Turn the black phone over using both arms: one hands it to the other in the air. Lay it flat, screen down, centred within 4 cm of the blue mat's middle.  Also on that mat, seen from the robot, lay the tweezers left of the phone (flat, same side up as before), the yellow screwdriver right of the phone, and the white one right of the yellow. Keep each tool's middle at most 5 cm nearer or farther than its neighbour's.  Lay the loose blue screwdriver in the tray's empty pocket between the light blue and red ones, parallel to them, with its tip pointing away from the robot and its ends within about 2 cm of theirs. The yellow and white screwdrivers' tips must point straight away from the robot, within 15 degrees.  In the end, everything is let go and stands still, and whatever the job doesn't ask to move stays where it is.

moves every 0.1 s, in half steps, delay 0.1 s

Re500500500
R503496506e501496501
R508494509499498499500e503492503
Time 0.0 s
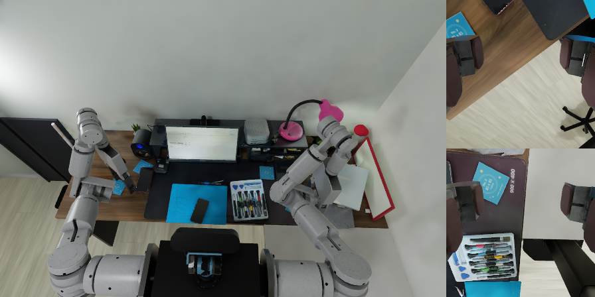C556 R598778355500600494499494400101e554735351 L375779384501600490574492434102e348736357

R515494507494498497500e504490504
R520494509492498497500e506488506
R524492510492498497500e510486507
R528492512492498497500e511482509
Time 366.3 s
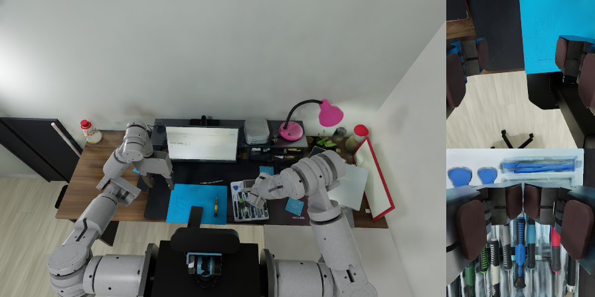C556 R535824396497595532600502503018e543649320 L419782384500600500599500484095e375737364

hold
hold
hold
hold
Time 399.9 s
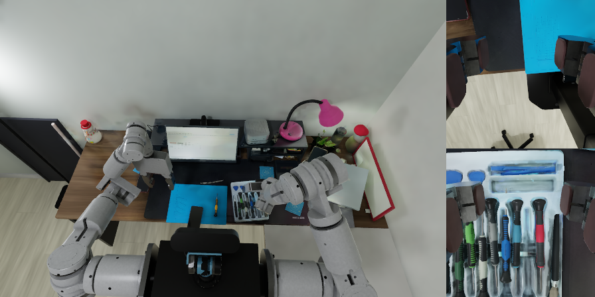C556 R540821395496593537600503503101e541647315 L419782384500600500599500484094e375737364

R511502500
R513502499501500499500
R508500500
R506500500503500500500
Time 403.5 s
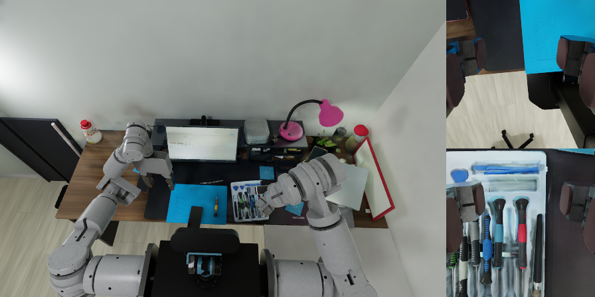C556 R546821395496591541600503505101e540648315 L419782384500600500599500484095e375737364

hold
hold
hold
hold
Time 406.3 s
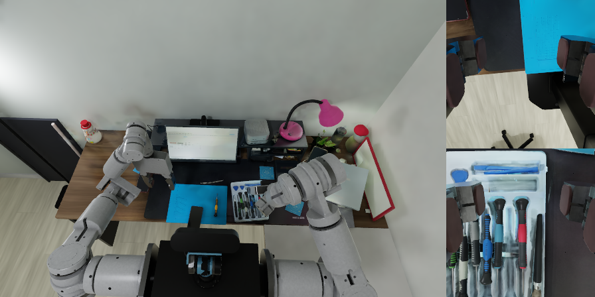C556 R546821395496591541600503505101e540648315 L419782384500600500599500484097e375737364

hold
L500500500500500500506
hold
hold
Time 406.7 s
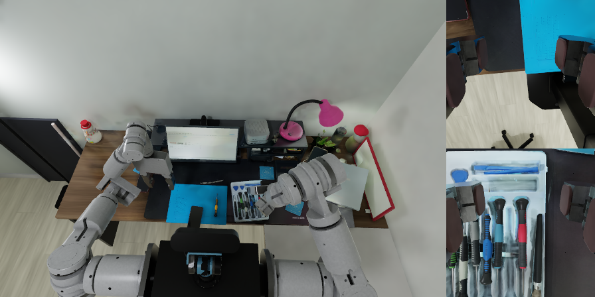C556 R546821395496591541600503505101e540648315 L419782384500600500599500484093e375737364

L500500500500500500507
hold
hold
L500498500500500500506
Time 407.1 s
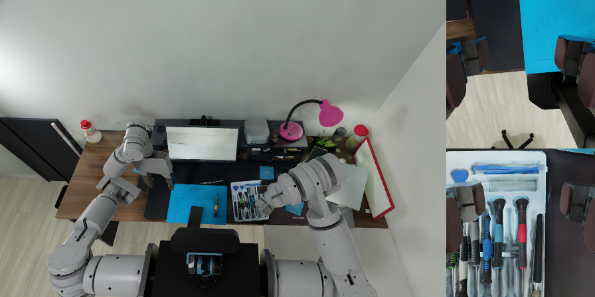C556 R546821395496591541600503505101e540648315 L419782384500600500599500484095e375737364

hold
hold
hold
hold
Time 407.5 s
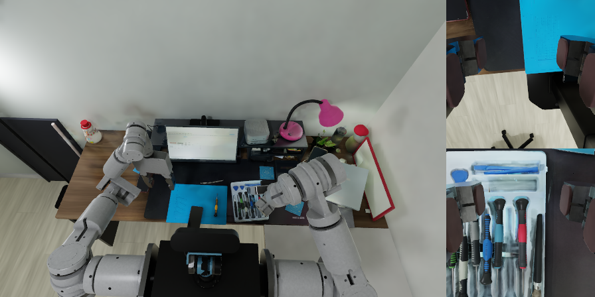C556 R546821395496591541600503505101e540648315 L419782384500600500599500484098e375737364

hold
hold
hold
hold
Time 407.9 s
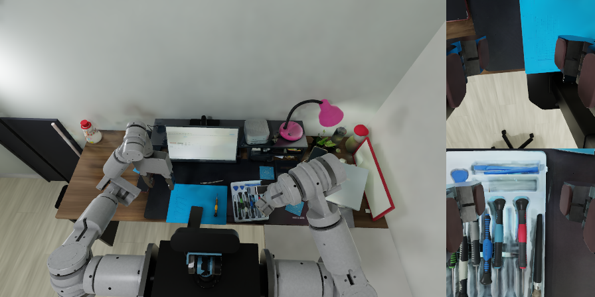C556 R546821395496591541600503505101e540648315 L419782384500600500599500484095e375737364

hold
hold
L500500500500500500505
hold
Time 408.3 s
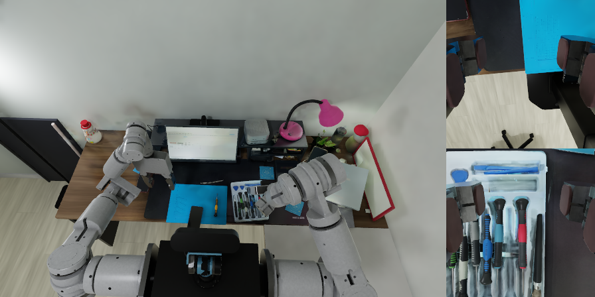C556 R546821395496591541600503505101e540648315 L419782384500600500599500484097e375737364

hold
L500500500500500500506
hold
hold
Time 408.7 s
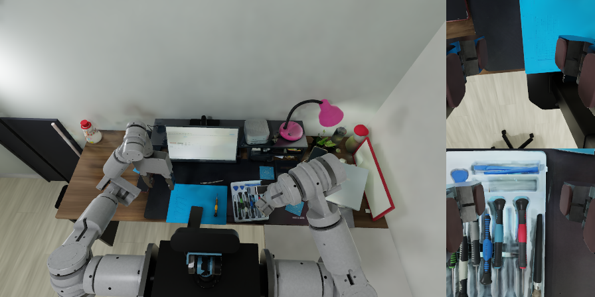C556 R546821395496591541600503505101e540648315 L419782384500600500599500484093e375737364

L500500500500500500507
hold
hold
L500500500500500500506
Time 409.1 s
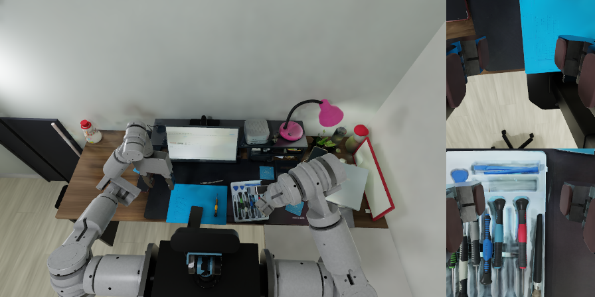C556 R546821395496591541600503505101e540648315 L419782384500600500599500484095e375737364

hold
hold
hold
hold
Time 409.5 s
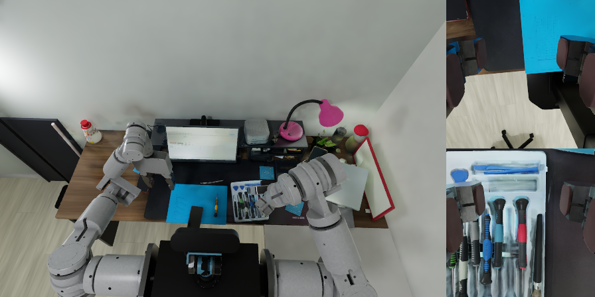C556 R546821395496591541600503505101e540648315 L419782384500600500599500484095e375737364

hold
hold
hold
hold
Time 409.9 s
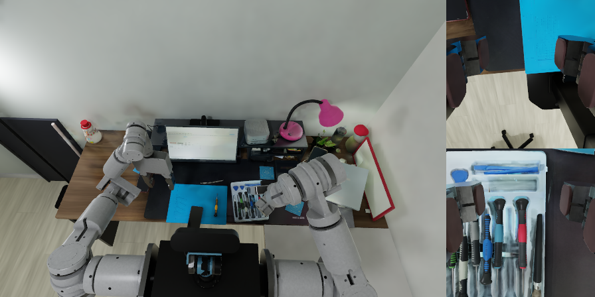C556 R546821395496591541600503505101e540648315 L419782384500600500599500484095e375737364

hold
hold
L500500500500500500505
hold
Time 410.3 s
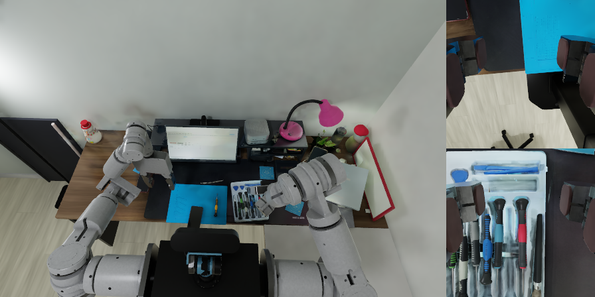C556 R546821395496591541600503505101e540648315 L419782384500600500599500484097e375737364

hold
L500502500500500500506
hold
hold
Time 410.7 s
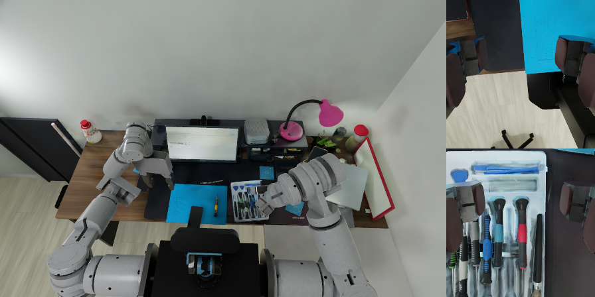C556 R546821395496591541600503505101e540648315 L419782384500600500599500484093e375737364

L500500500500500500507
R500502500
R501504501
R501506501 L500500500500500500506
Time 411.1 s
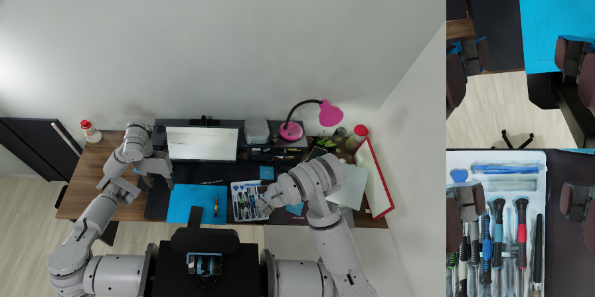C556 R546821395496591541600503505101e540648316 L419782384500600500599500484095e375737364

R501506501
R499504501499502499500
R499504501
R499504501
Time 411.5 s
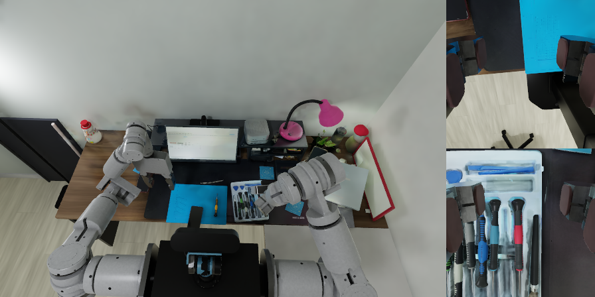C556 R547822396497591541600502504101e540648317 L419782384500600500599500484095e375737364

R500504500499500501500
R501506501
R501506501e493506501
R500506500499500499500e490506498
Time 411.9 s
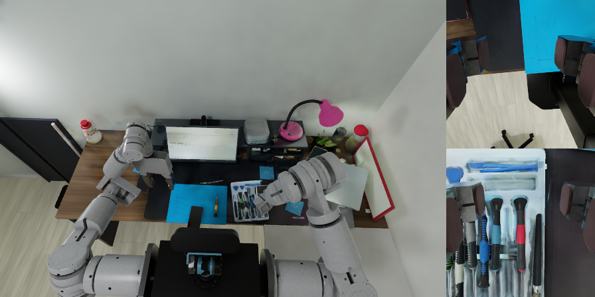C556 R546823396496591541600503504101e541649318 L419782384500600500599500484095e375737364

R501504499
R499502501
R500502500 L500500500500500500505
R500504500
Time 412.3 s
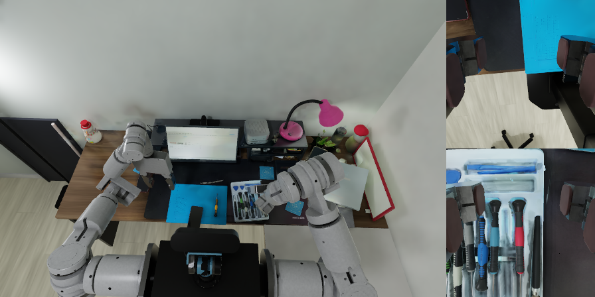C556 R547823396497592540600502504101e540649318 L419782384500600500599500484097e375737364

hold
R500504500 L500500500500500500506
hold
hold
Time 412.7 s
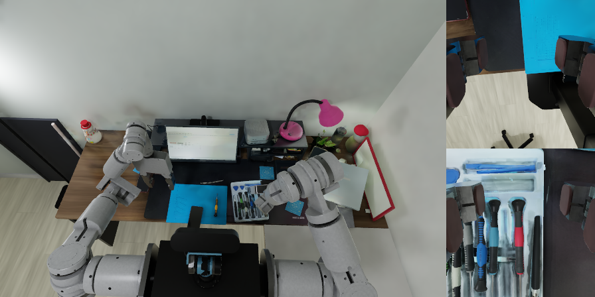C556 R547824396497592540600502504101e540650318 L419782384500600500599500484093e375737364

R500502500 L500500500500500500507
R499504499
hold
R500504500 L500500500500500500505
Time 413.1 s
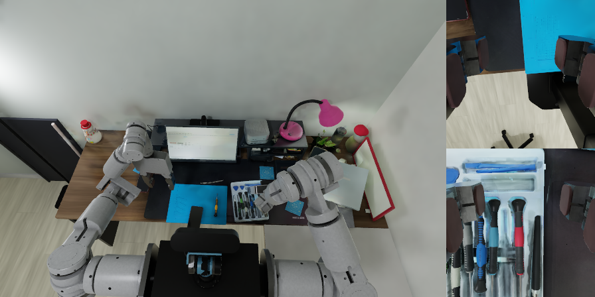C556 R547824396497592540600502504101e540650319 L419782384500600500599500484095e375737364

hold
hold
R500504500 L500500500500500500505
hold
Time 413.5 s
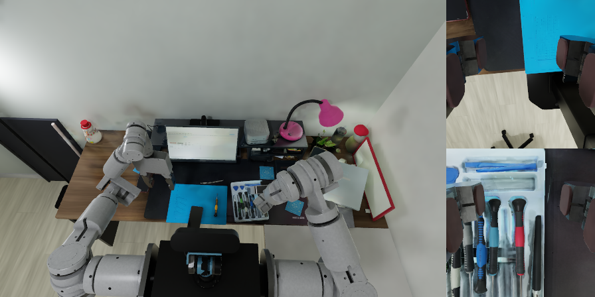C556 R547825396497592540600502504101e540650319 L419782384500600500599500484095e375737364

R500500500
hold
R500498500
R499498501
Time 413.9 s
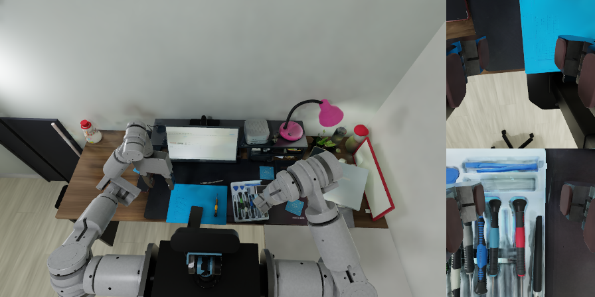C556 R547825396497592540600502504101e540651319 L419782384500600500599500484095e375737364

hold
hold
L500500500500500500505
hold
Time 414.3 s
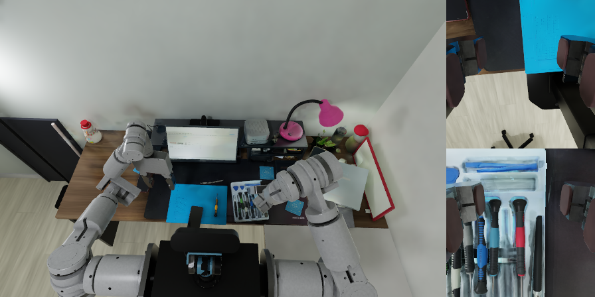C556 R547825396497592540600502504101e540651319 L419782384500600500599500484097e375737364

hold
L500500500500500500506
hold
hold
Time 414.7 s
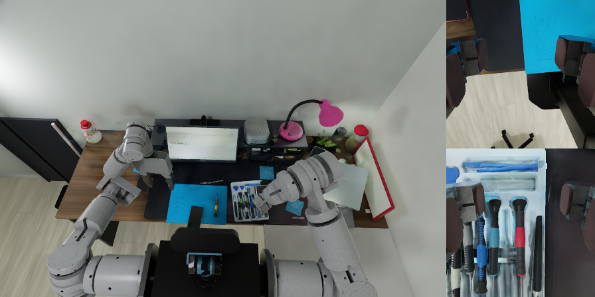C556 R547825396497592540600502504101e540651319 L419782384500600500599500484093e375737364

L500500500500500500507
hold
hold
L500500500500500500505
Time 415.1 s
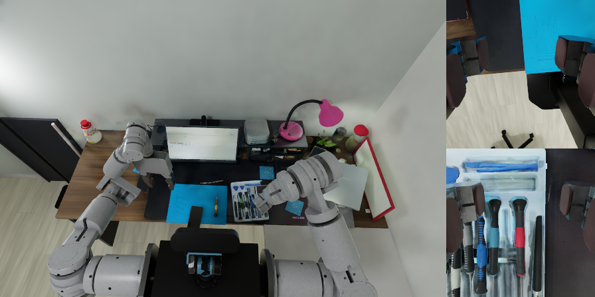C556 R547825396497592540600502504101e540651319 L419782384500600500599500484095e375737364

hold
hold
hold
hold
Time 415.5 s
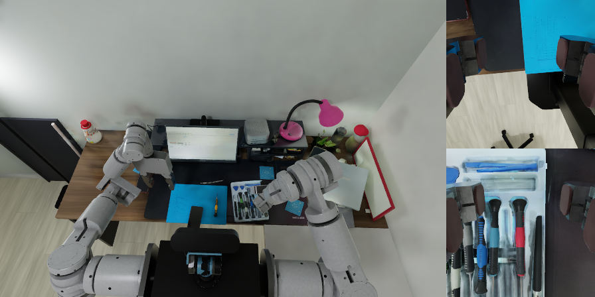C556 R547825396497592540600502504101e540651319 L419782384500600500599500484094e375737364

hold
hold
hold
L500500500500500500505
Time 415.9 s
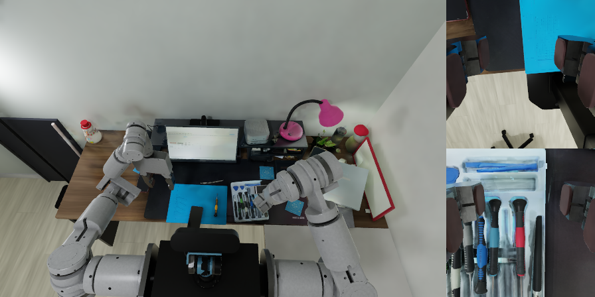C556 R547825396497592540600502504101e540651319 L419782384500600500599500484094e375737364

hold
hold
L500500500500500500505
hold
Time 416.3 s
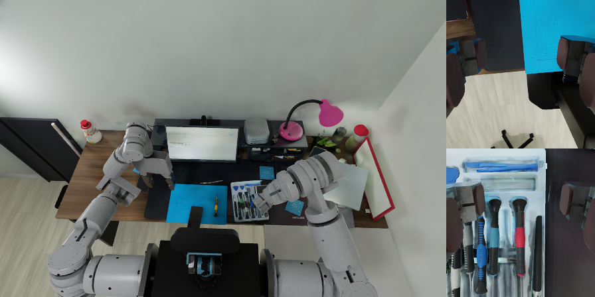C556 R547825396497592540600502504101e540651319 L419782384500600500599500484096e375737364

hold
L500500500500500500507
hold
hold
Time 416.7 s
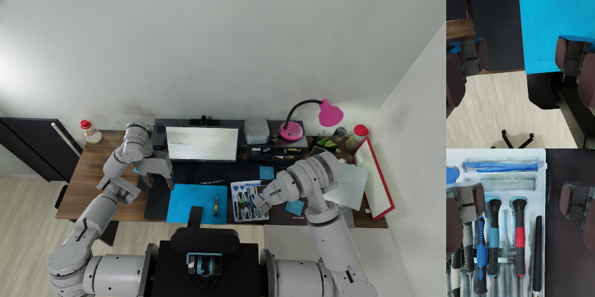C556 R547825396497592540600502504101e540651319 L419782384500600500599500484093e375737364

L500500500500500500506
hold
hold
L500500500500500500505
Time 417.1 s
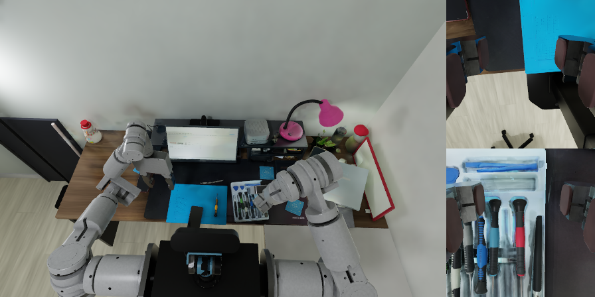C556 R547825396497592540600502504101e540651319 L419782384500600500599500484095e375737364

hold
hold
hold
hold
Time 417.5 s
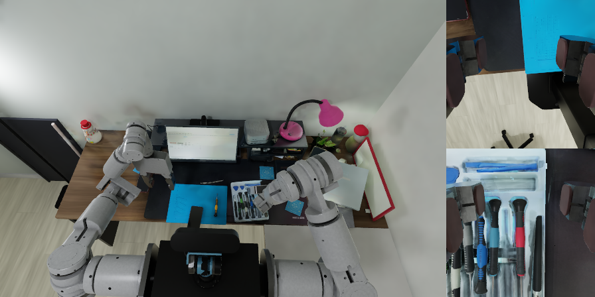C556 R547825396497592540600502504101e540651319 L419782384500600500599500484094e375737364

hold
hold
hold
L500500500500500500505
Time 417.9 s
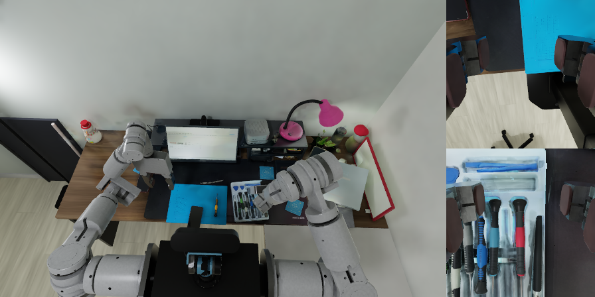C556 R547825396497592540600502504101e540651319 L419782384500600500599500484094e375737364

hold
hold
L500500500500500500505
hold
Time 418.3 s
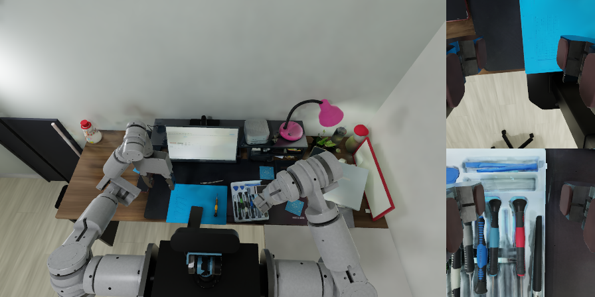C556 R547825396497592540600502504101e540651319 L419782384500600500599500484096e375737364

hold
L500500500500500500507
hold
hold
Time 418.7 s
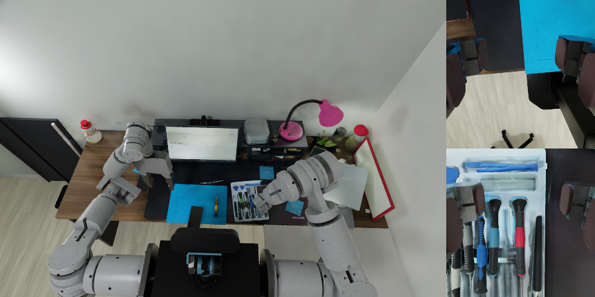C556 R547825396497592540600502504101e540651319 L419782384500600500599500484093e375737364

L500500500500500500506
hold
R499500499
R499498496
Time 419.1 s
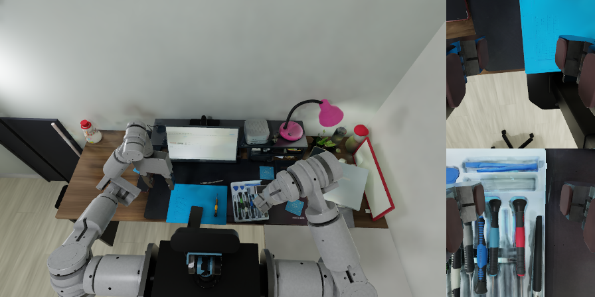C556 R547825396497592540600502504101e540650319 L419782384500600500599500484096e375737364

R496498496
hold
hold
hold
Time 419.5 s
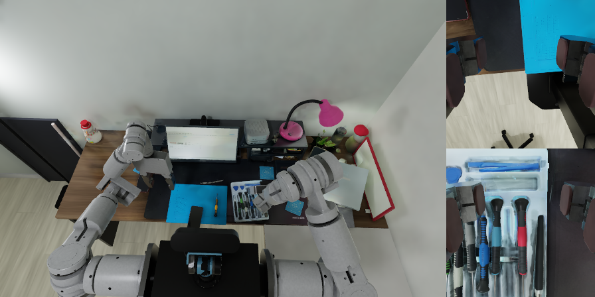C556 R546825396496592540600502504101e540650319 L419782384500600500599500484095e375737364

hold
hold
hold
L500500500500500500505
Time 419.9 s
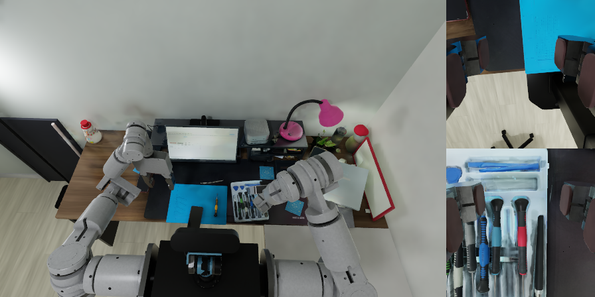C556 R546825396496592540600502504101e540650319 L419782384500600500599500484095e375737364

hold
hold
R501500499 L499500499500500500506
R501500496
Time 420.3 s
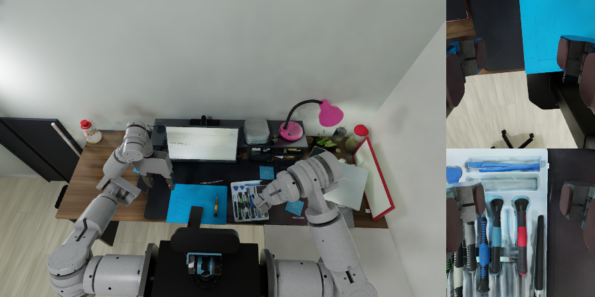C556 R546825396496592540600502504101e540650319 L419782384500600500599500484096e375737364

R500500494
R500500494 L500500500500500500507
R500500494
hold
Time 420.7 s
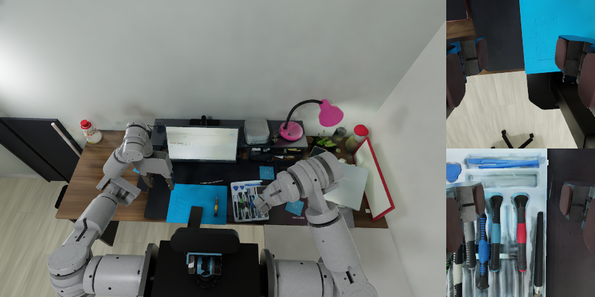C556 R547825395496592540600502504101e540650318 L419782384500600500599500484093e375737364

R500500497 L500500500500500500505
R500500494
R500500494
R500500494 L500500500500500500505
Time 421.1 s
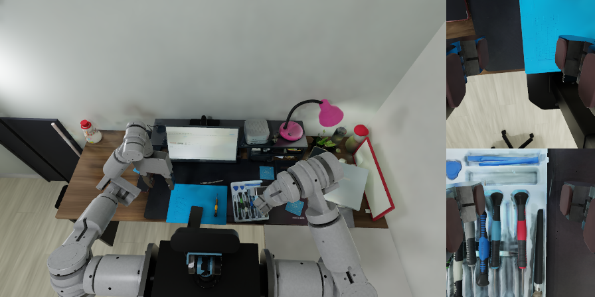C556 R547825394496592539600502504101e540650318 L419782384500600500599500484095e375737364

R501500496
R501500496
R499500496
R499502496
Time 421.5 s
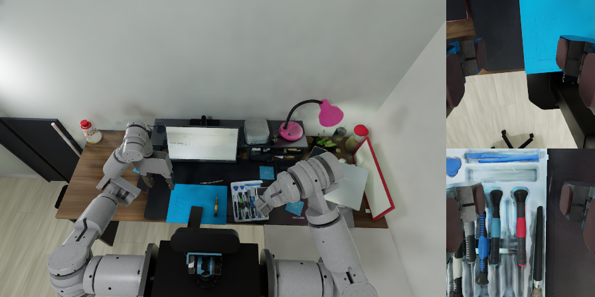C556 R547825393496592539600502504101e540649318 L419782384500600500599500484095e375737364

R500502494
hold
hold
L500500500500500500505
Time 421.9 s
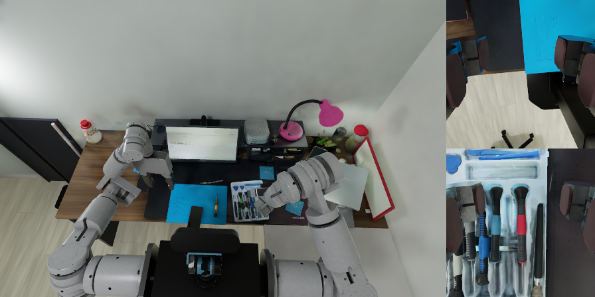C556 R547825392496592539600503504101e540649318 L419782384500600500599500484095e375737364

hold
hold
L500500500500500500506
hold
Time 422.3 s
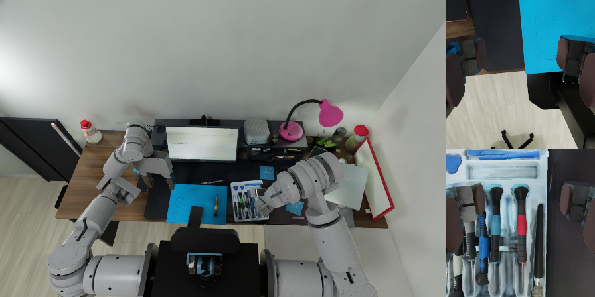C556 R547825392496592539600503504101e540649318 L419782384500600500599500484096e375737364

hold
L500500500500500500507
hold
hold
